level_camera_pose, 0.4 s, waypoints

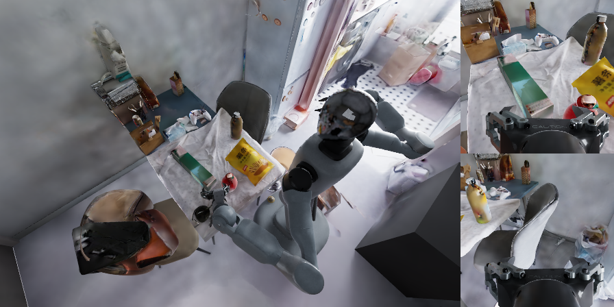R 585 982 1021, -73 57 38, 46 -1 89, 101. L -89 1008 451, -23 60 76, 96 3 27, 101. Camera 1201, 0 84 54, 100 0 0
R646746505427557538546499589101 L478752363477560576596503527101

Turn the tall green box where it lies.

L471760385481560578594533498101
